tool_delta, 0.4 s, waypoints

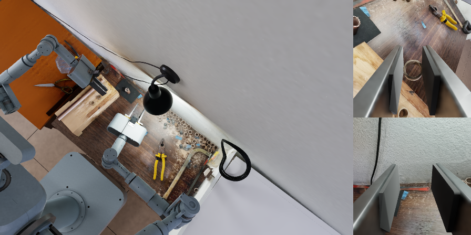R -153 1224 305, 34 43 84, 84 26 -47, 33. L -327 1215 389, 57 66 -49, -1 -59 -80, 19. Camera 1382, 2 98 21, 100 -2 0

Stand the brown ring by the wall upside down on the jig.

R493518508498495495501 L496486493511503532495
